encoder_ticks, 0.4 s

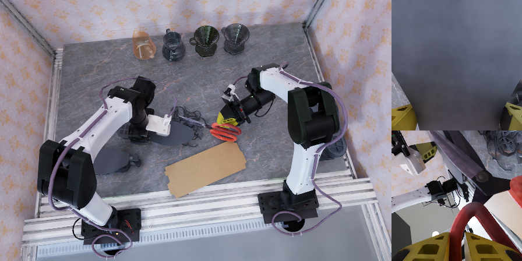R joints 9 120 80 -83 -68 -17, 274 -104 129, -35 89 -30, -21 -39 -90, 10. L joints -23 104 76 -62 0 76, 293 163 80, -2 1 -100, -98 21 2, 65. Camera -4 3 878, 33 -2 -94, -11 -99 -2
2147,3418,2953,1099,1272,1857,10,1790,3236,2910,1340,2045,2917,65

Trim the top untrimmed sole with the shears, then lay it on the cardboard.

2102,3267,3002,1087,1347,1824,0,1694,3171,2839,1356,2039,2740,25
